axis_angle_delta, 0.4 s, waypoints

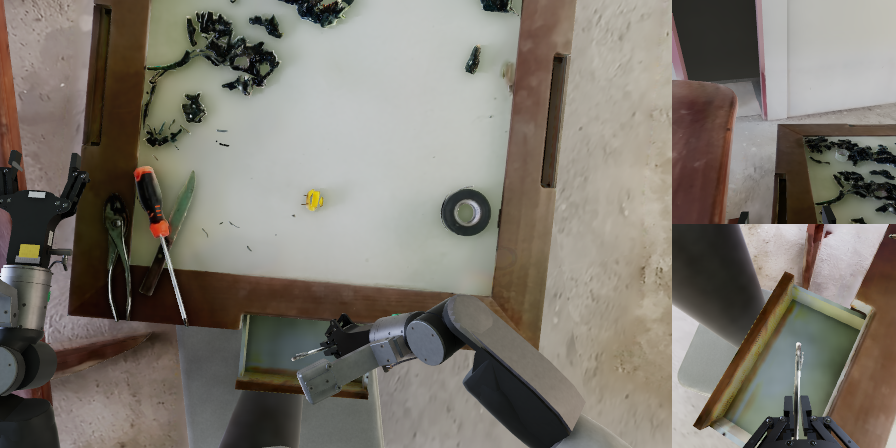R 163 -130 46, -21 54 -82, 95 29 -6, 6. L 472 216 188, 96 -14 -25, -14 -99 0, 70. Camera 379 -132 965, -3 -3 -100, -9 -100 3

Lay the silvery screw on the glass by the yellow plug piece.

right position: 13.8 0.6 0.7; rotation: 0.00 -0.02 -1.00 24.9; gripper: 0.0
